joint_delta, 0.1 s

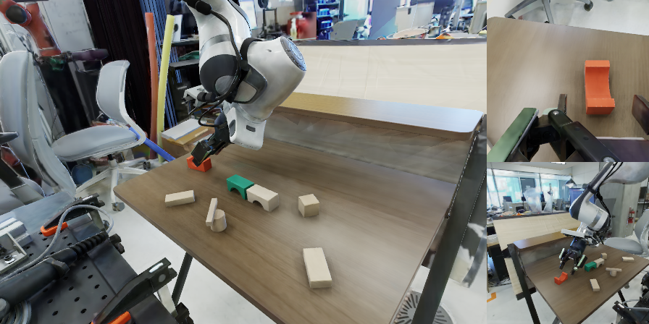R joints -13 54 15 -91 38 123 47, 616 155 42, -18 70 -69, 97 24 -2, 70. Camera 283 -398 334, 57 69 -45, 74 -67 -10

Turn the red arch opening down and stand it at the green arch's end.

R515516502499506534498499
